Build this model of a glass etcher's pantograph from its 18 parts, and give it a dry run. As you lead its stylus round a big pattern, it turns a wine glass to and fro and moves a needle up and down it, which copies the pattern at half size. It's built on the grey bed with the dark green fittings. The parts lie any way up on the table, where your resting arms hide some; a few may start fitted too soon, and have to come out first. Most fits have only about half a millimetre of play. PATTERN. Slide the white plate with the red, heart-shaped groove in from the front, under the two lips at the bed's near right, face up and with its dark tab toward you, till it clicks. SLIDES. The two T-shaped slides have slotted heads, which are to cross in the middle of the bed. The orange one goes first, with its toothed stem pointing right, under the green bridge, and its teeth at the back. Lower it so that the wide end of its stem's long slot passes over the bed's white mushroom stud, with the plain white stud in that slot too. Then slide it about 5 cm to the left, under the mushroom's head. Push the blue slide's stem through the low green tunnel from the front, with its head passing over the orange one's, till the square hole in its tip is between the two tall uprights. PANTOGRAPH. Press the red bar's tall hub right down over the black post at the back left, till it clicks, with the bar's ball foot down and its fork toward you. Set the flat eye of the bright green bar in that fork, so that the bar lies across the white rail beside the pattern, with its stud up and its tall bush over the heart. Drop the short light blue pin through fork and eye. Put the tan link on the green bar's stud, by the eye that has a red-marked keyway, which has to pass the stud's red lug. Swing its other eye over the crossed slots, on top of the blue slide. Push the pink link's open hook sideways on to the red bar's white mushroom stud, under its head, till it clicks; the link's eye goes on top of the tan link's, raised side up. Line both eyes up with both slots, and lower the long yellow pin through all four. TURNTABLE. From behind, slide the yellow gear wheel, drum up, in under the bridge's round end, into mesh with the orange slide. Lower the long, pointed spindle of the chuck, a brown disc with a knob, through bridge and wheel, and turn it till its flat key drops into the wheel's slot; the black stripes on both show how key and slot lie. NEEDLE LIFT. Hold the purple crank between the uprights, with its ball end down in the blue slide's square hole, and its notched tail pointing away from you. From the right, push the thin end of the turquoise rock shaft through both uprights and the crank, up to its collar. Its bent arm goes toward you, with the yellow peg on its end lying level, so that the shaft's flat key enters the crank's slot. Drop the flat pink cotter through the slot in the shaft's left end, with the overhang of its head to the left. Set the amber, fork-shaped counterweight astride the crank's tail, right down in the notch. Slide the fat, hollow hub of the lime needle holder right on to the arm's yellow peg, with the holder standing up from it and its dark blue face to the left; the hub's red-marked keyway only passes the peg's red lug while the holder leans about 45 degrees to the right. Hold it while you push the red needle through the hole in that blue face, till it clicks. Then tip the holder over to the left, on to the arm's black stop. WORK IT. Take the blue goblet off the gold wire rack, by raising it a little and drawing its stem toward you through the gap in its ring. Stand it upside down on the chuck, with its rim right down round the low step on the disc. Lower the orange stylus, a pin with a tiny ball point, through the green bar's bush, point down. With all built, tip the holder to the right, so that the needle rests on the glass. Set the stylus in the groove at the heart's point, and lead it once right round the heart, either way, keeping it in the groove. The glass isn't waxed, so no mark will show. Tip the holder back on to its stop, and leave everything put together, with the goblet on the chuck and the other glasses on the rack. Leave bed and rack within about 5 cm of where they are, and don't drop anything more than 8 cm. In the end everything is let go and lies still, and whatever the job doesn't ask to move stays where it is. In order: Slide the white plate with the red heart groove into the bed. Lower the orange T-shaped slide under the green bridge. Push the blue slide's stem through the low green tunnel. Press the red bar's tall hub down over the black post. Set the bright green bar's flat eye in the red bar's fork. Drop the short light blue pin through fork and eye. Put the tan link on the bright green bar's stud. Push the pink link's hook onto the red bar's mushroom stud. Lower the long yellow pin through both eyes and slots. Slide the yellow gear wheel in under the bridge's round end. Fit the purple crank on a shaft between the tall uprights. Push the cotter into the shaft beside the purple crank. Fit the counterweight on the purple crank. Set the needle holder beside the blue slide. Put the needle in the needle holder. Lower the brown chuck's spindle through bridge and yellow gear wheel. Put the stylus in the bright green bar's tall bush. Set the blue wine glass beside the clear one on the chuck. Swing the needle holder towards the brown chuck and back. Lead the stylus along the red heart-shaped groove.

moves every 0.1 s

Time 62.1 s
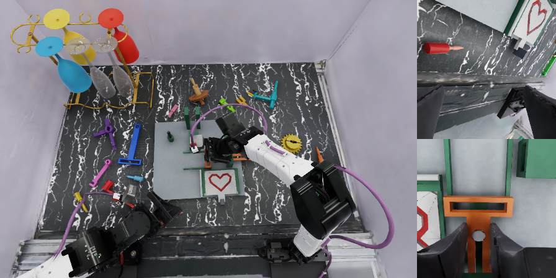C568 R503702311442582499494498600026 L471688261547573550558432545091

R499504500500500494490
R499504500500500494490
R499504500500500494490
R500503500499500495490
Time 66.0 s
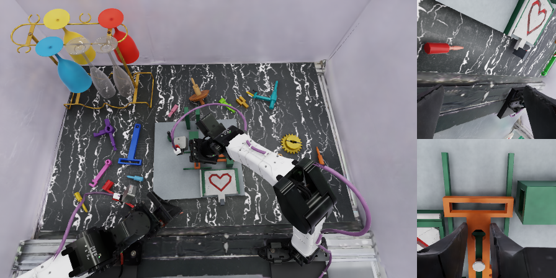C568 R493703311448585499495498600026 L471688261547573550558432545091

R493500500499500504490
R495500500499499503490
R495500500499499503490
R495500500499499503490
R496500500499499503490
R496500500499499503490
R496500500499499503490
R496500500499499503490
R496500500499499503490
R496500500499499503490
R496500500
R496500500
R498500500500500501490
R500500500
R500500500500500500514
R500500500500500500514
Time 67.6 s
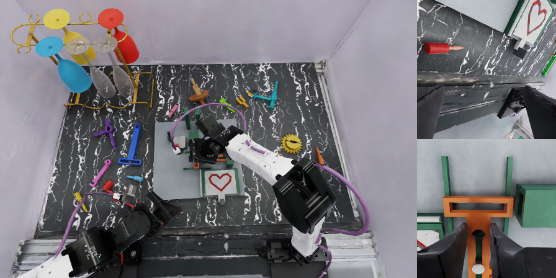C568 R492704311448585498495499600031 L471688261547573550558432545091

R500500500500500500513
R501496501
R502493502
R502494502
R502494502
R503490502
R503485502
R504478501
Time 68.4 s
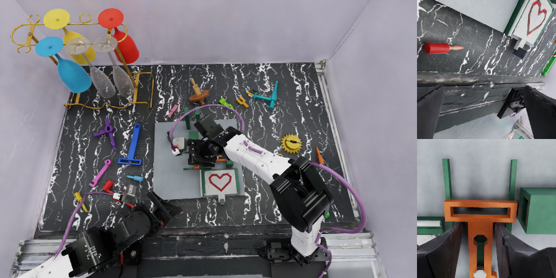C568 R492705310448585497494500600038 L471688261547573550558432545091

R505471500
R504467501
R502465503502500502500
R502470504503500502500
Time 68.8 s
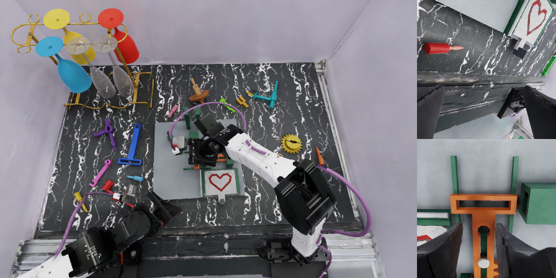C568 R492700309449586496494501600038 L471688261547573550558432545091

R502478503
R502483503
R502484504
R501484504
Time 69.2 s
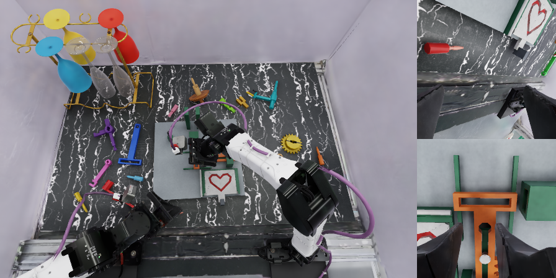C568 R493699309449586496494501600038 L471688261547573550558432545091

R501484505502500502500
R500485505502500502500
R499488505
R499494502
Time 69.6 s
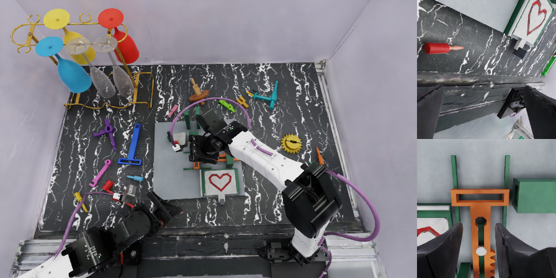C568 R493695310447585498495499600038 L471688261547573550558432545091

hold
R500503498
R500503499
R500502500
